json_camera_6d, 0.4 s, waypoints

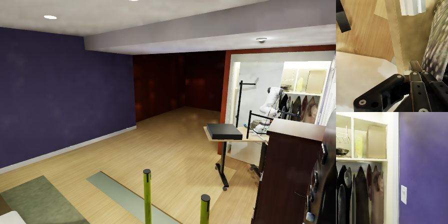R 1655 254 2966, -52 76 39, -80 -59 10, 0. Camera 1067, 0 -96 -26
{"arm": {"position": [1.655, 0.254, 2.966], "rotation": [-0.302, 0.258, -0.918, -0.800, -0.593, 0.096], "gripper": 0.000}}

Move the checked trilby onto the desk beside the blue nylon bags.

{"arm": {"position": [1.659, 0.261, 2.966], "rotation": [-0.304, 0.258, -0.917, -0.808, -0.581, 0.104], "gripper": 0.000}}
